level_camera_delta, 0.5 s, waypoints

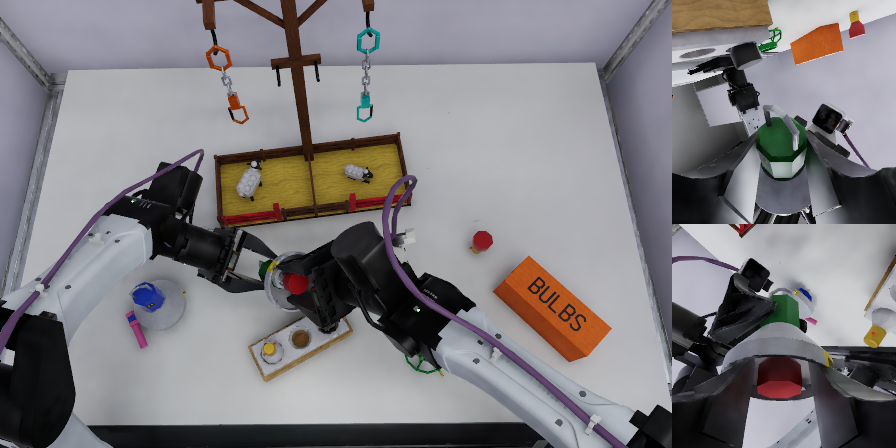R -72 725 203, -59 70 40, 25 63 -74, 48. L -107 766 225, 79 60 -12, 33 -25 91, 36. Camera 899, -2 93 37, 100 2 0

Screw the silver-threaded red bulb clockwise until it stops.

R518485494513489492501 L496506505503499506464
